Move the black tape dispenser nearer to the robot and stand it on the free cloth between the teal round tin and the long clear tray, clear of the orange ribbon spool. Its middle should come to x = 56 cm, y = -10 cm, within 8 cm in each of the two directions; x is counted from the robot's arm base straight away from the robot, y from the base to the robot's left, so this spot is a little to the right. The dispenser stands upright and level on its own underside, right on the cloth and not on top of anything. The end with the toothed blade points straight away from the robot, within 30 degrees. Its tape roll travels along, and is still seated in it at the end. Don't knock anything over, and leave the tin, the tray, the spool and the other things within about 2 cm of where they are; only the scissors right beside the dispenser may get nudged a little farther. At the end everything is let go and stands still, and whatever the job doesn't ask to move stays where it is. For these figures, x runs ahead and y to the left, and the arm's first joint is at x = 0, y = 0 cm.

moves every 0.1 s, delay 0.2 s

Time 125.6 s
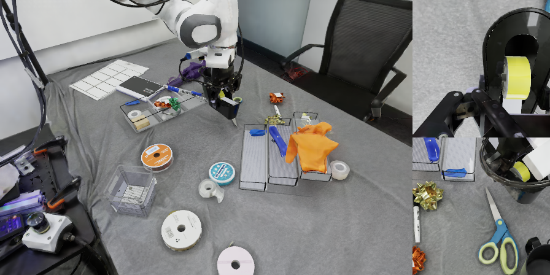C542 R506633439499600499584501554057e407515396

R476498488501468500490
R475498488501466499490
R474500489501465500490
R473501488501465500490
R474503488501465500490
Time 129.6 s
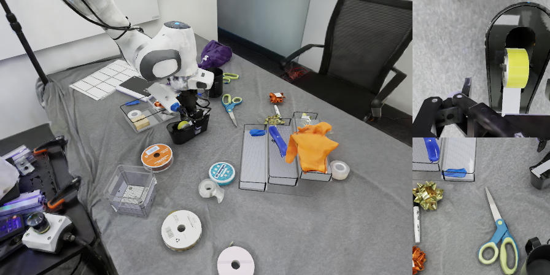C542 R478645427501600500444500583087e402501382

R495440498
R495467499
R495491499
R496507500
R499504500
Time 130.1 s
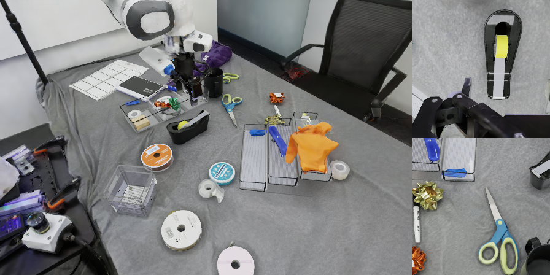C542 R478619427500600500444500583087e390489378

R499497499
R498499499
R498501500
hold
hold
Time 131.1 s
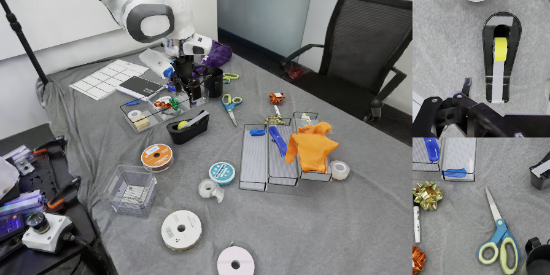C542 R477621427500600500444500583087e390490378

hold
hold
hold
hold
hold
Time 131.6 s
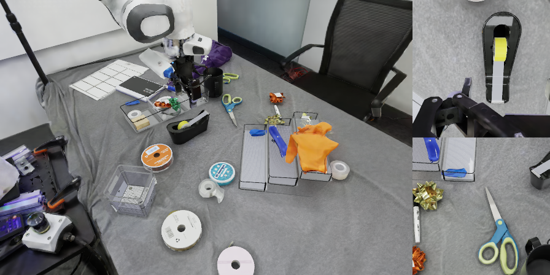C542 R477621427500600500444500583087e390490378

hold
hold
hold
hold
hold
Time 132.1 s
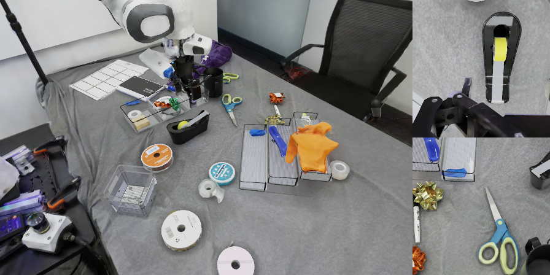C542 R477621427500600500444500583087e390490378

done
